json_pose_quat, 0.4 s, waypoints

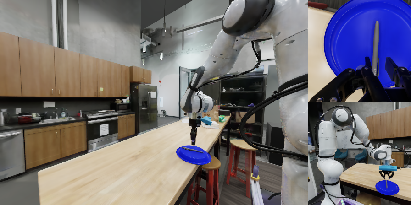R 361 -320 83, 0 0 -100, -18 98 0, 31. Camera 151 391 393, 61 -79 -6, -79 -62 2
{"arm": {"position": [0.361, -0.320, 0.083], "rotation": [0.002, 0.089, -0.996, 0.002], "gripper": 0.031}}

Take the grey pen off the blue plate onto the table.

{"arm": {"position": [0.361, -0.317, 0.085], "rotation": [0.002, 0.090, -0.996, -0.001]}}
